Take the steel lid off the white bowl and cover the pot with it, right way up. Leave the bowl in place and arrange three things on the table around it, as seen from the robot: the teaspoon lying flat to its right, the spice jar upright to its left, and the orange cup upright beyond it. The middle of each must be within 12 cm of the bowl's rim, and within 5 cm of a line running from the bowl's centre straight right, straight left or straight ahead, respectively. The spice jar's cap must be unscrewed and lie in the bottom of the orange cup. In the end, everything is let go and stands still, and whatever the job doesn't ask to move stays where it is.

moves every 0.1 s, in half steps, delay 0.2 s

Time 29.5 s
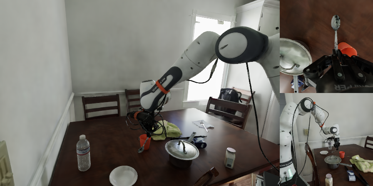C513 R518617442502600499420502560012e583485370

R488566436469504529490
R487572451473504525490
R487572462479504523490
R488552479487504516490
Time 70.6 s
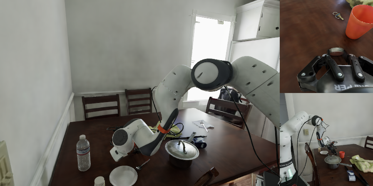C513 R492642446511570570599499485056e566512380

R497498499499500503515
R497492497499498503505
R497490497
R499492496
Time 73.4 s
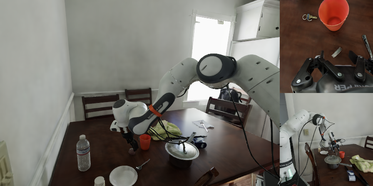C513 R493632447519593532552518417076e575508386

R493514488478552519500
R489514489476552522500
R487516488476552522500
R485518489477550524500
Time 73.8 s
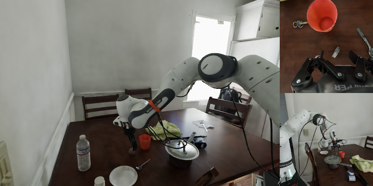C513 R494631446516597520528515405076e578508389

R485518489477550524500
R487520488478546521500
R488520485479542519500
R489518483482534515500
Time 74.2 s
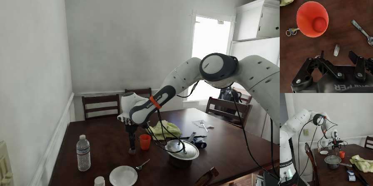C513 R493631447506599508500508400076e581508392

R488516481484528513500
R490516480487518510500
R490516480490510506500
R491516482491506504500
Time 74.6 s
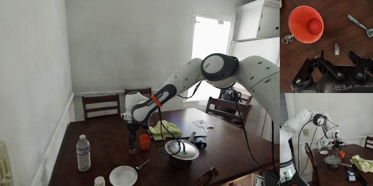C513 R493632447502600503488504401076e583509393

R491514482492504501500
R491514482492504501500
R492512486494502500500
R495510493
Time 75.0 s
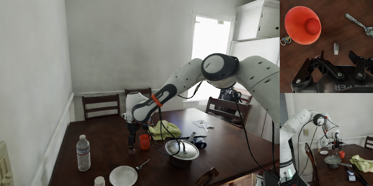C513 R492632446500600502487502401076e584509394

R497506499
R497500503
R498498505
R498496505
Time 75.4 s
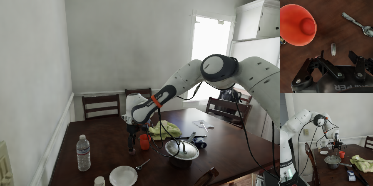C513 R492634444500600500486500401076e583510394

hold
hold
hold
hold
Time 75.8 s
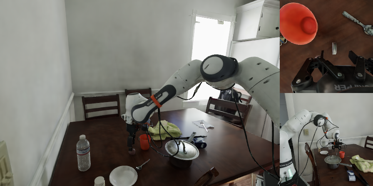C513 R491633445500600500486500401076e583510394

hold
hold
hold
hold
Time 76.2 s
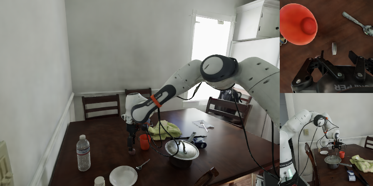C513 R492634445500600499486500401076e583510394

R503508501500500500464
R505516502500500500464
R506522504500500500468
R507524508500500500478
R506518510503500501489
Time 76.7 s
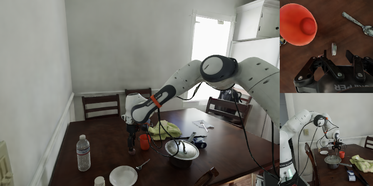C513 R492635444501600499485499401046e583511394

R504512511
R502506512
R502502512
R501502513503498503460
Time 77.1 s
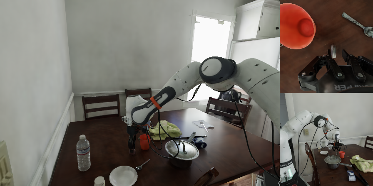C513 R493637444501600498485498401040e583512395

R500502511503498503460
R500502506503498501464
R501500502503498501474
R500500500502498499484
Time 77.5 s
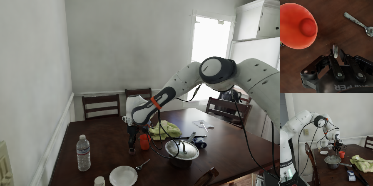C513 R493637446500600499485499401013e583512395

R501500497502500499490
R503500497502500499490
R503500497500500500490
hold
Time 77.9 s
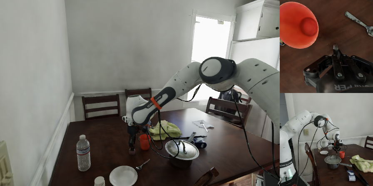C513 R493637446500600499486499401010e583512395

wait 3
R503492497
R503484497
R503466497
R504446499
R504426499
R504412494
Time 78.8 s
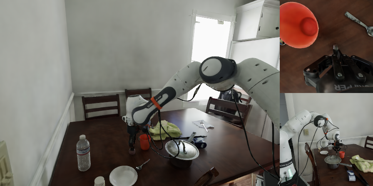C513 R492634446499600501486501401010e583510394

R508428488
R511450485494500496490
R513472484492500497490
R513486484492502497490
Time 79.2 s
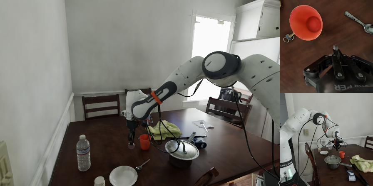C513 R491626447499600503486503401010e584506392

R512490487490502497490
R510490487490502497490
R507488491493500498490
R505488496
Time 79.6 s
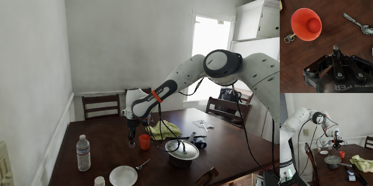C513 R492626446500600501486501401010e585505392

R501492497
R499496498
hold
hold
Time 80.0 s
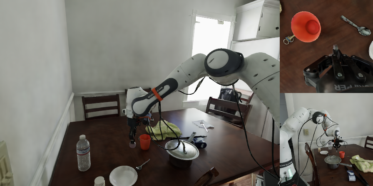C513 R493624445500600499486499401010e586504392

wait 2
R501480504
R505458507
R515434516
R527416526
R543416539
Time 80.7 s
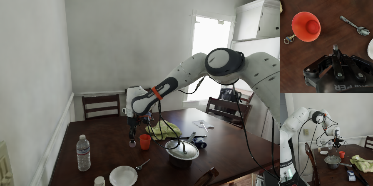C513 R493619446500600499486499401010e587502391

R555424547
R564446554
R568464553
R551482538
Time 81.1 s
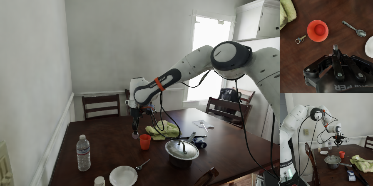C513 R499609453500600500486500401010e591498390

R545496532
R536504527
R534506526
R530504527
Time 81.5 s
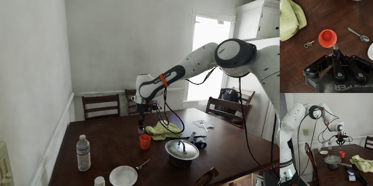C513 R507607459500600499486499401010e595496391

R525510525
R519514521
R513518516
R508520516
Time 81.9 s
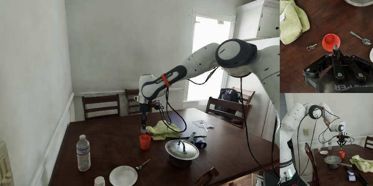C513 R511608462501600499486499401010e596496391

R507522517
R505524518
R501524519
R496520519
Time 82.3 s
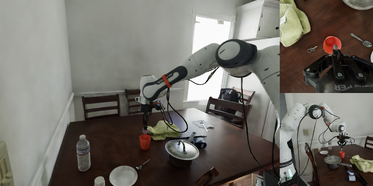C513 R514609462502600498486498401010e597496392

R494516517
R492514518504502505490
R492512518504502505490
R492512518504502505490
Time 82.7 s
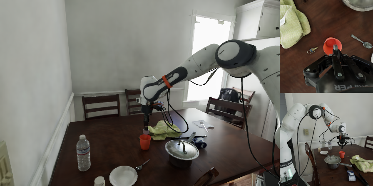C513 R514610463502600498486498401010e597496392

R492512514
R493510509
R495504504
R495500504
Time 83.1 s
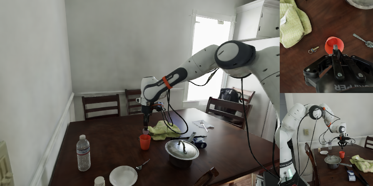C513 R514612464500600499486499401010e597497393

R497496503
R497496503
R499496503
hold
hold
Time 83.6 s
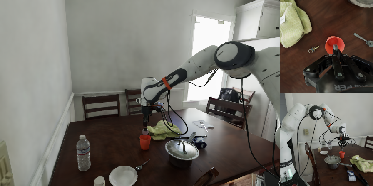C513 R513612464499600499486499401010e597497393

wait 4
R502516499
R502534499
R502550499
R500562500
R497568503
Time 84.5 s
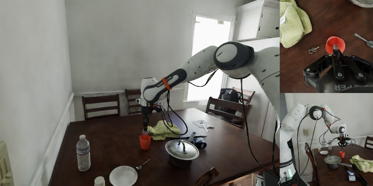C513 R514614464501600499486499401010e596498393

R497568503
R496564506
R496558506
R494550507
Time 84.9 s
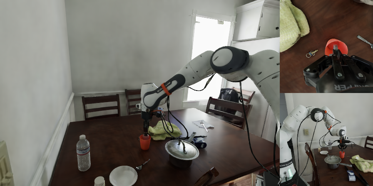C513 R515623464501600498486498401010e594502396

R492542507
R492536507
R492532507
R492522507
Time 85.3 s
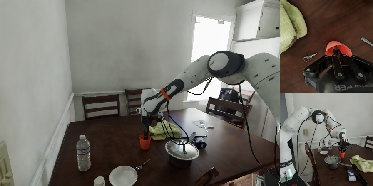C513 R515631464501600498487498401010e593506397

R492514507
R492508507
R493504505
R495504504503502501514
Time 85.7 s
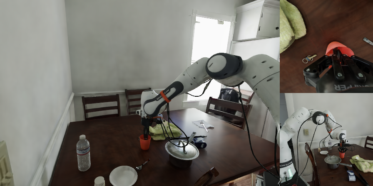C513 R515632464501600498487499401010e593507398

R496502501503502501509
R498502501500500500509
hold
hold
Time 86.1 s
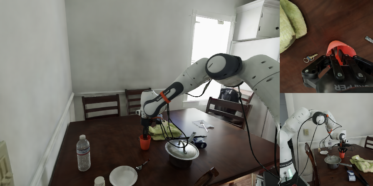C513 R514633465500600500486500401019e593507398

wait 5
R501480497
R501462497
R503440497
R503420492502500499500
R505408479507500497500
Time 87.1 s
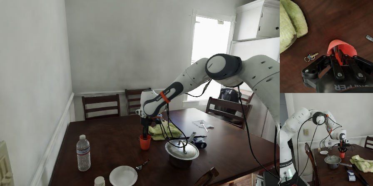C513 R513630467500600501486501401019e593506397

R507404463512500498500
R510426443513500495517
R514450432513502495517
R515470434513502495514
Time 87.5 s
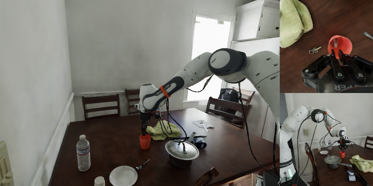C513 R511620466500600506486505401022e593501394

R519484443512502498500
R521490460510502498500
R523494470508502499500
R523496476508502499500
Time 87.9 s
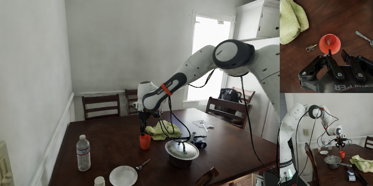C513 R510617458501599510487510401036e593495389

R521498477508502499500
R518500476508502499500
R515500473508502499500
R515498477506502500500
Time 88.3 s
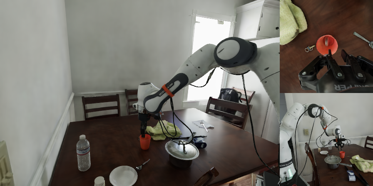C513 R510618456502599513487513402036e592493387

R517494483
R519490488
R519488493
R519488493
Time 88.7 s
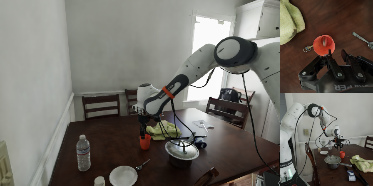C513 R510619454502599513487513402036e592493386

R516490492
R512494491
R506498493
R502500495
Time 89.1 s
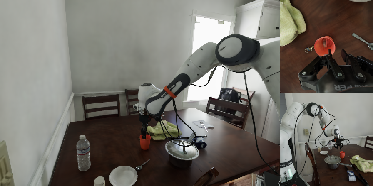C513 R512617454502599515486515402036e593491385

hold
R496504501
R497504503
R495504504
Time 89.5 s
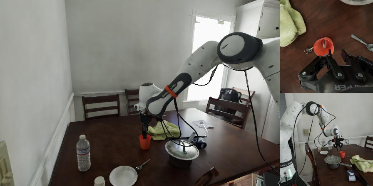C513 R512617453502599515486515402036e593490385

R495502504
R494502502
R494502502
R494502502
R495502504
R497522508
R496540512
R497552514
R495560515
R495554515
R492546514
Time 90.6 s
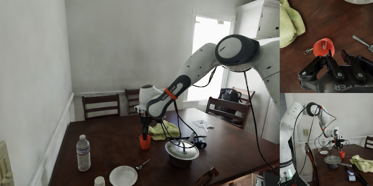C513 R513623454502599515486515402036e591493386

R492536514
R494530513
R494520511
R495512508
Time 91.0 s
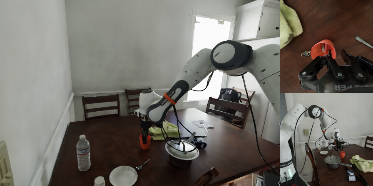C513 R513629455502599515486515402036e590496389

R494506507
R496502506
R496502506502500499464
R498502505502500499464
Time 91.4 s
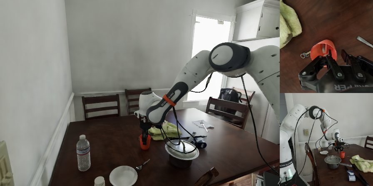C513 R512630455502599515486515402034e590497389

R497504503500500500468
R498504501500500500478
R498502501500500500488
hold
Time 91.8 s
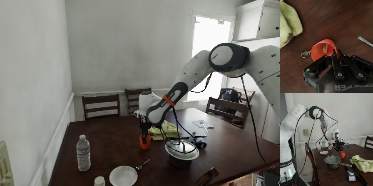C513 R512630456502599515486516402004e589497389

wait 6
R502496499
R502490499
R502478499
R502468499
R502448499
R503428497
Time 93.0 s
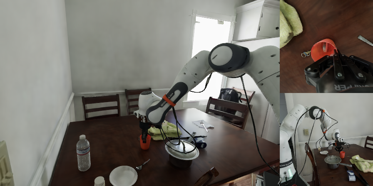C513 R512629456502599516486516402004e589497389

R505416492
R510412487
R513430484495500498496
R515452483494498496496
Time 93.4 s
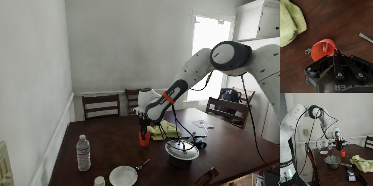C513 R510621458501598518485518403004e590495387

R517470483492496497496
R517480483493496498496
R517482483493496498496
R515482483493496498496
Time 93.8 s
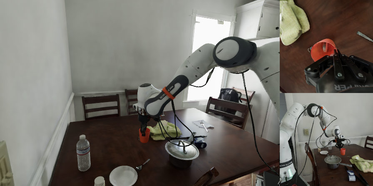C513 R510618458502598517484518403004e591493386

R516482485495496498496
R512484487
R509490490
R506496493
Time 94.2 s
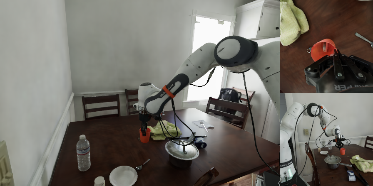C513 R512617457502599515486515402004e592492385

hold
hold
R497504503
R497502503
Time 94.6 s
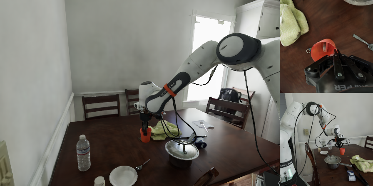C513 R513616455503599515486515402004e592490384

R495502504
R495502504
R495502504
R495502504
R495502504
R495502504
R486498497506500500496
R478494487511500500496
R463490476523500498496
R455488468535502497496
R451486457545502495496
